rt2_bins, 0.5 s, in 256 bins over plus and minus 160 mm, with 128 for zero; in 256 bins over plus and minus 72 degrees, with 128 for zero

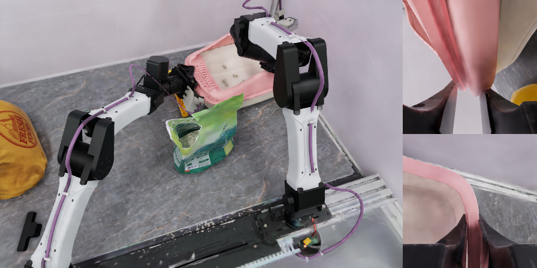R 414 -459 140, -4 -90 -43, -93 -13 35, 13. L 540 -173 90, 37 -85 -38, -3 39 -92, 24. Camera -119 -2 745, 52 -16 -84, -30 -95 0

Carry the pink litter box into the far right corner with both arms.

0 128 129 129 128 129 128 255 127 129 129 128 128 128 255
